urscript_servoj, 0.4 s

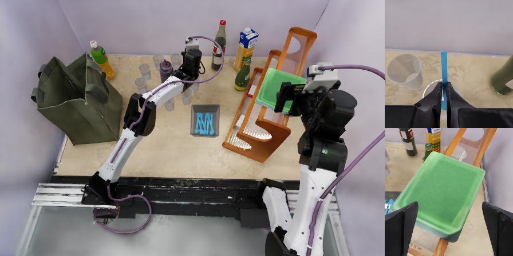R joints -15 43 68 -38 -13 -8, 254 -336 369, 97 -3 -24, 0 -100 9, 90. L joints -33 155 138 2 -35 -11, 647 -9 123, 97 5 -23, 5 -100 2, 5. Camera -144 -34 890, 46 1 -89, 2 -100 0
servoj([-0.2546, 0.7497, 1.1881, -0.6675, -0.2205, -0.1432]) # right
rq_move(0) # right
servoj([-0.5746, 2.7100, 2.4097, 0.0353, -0.6137, -0.1851]) # left
rq_move(240) # left

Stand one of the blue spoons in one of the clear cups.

servoj([-0.5818, 2.7584, 2.4223, 0.1144, -0.6379, -0.1736]) # left
rq_move(255) # left
